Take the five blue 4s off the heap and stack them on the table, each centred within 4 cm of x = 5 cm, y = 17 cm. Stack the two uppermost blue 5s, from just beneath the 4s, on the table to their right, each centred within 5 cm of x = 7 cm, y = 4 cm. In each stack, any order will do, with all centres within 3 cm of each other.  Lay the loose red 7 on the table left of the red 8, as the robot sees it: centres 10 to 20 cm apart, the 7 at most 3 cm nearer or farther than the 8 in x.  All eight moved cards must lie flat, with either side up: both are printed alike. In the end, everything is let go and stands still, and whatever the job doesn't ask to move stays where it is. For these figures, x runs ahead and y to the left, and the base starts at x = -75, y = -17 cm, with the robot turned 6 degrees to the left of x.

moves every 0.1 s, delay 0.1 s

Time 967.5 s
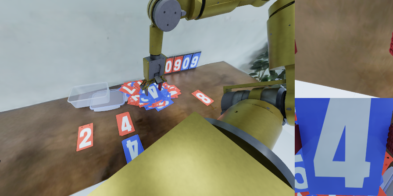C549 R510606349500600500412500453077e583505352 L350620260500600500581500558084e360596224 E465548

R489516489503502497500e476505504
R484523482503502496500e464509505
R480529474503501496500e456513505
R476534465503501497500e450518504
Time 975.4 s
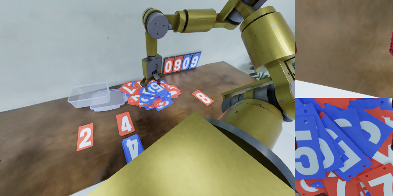C549 R510618371504600503417505445084e582525366 L350620260500600500581500558084e360596224 E465548

R516540546497497503500e518517508
R520536543499497502500e516515506
R520530536500497501500e513513504
R517522527e509509503
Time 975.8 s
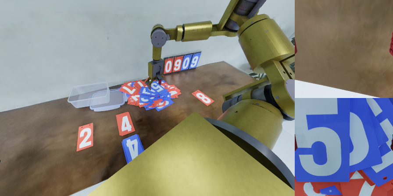C549 R516632387500600501420501440084e588530369 L350620260500600500581500558084e360596224 E465548

R511513516500499500500e506505502
R505505505e503502501
R502502500
R500501500
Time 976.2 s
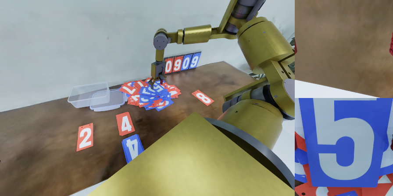C549 R520636393500600501421501439084e590533370 L350620260500600500581500558084e360596224 E465548

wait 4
R499502500
R499502499
R499501499
R499502500
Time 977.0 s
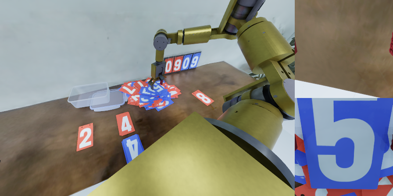C549 R520637393500600501421501439084e590533370 L350620260500600500581500558084e360596224 E465548

R500503500
R500502500
R500502500
R500502500
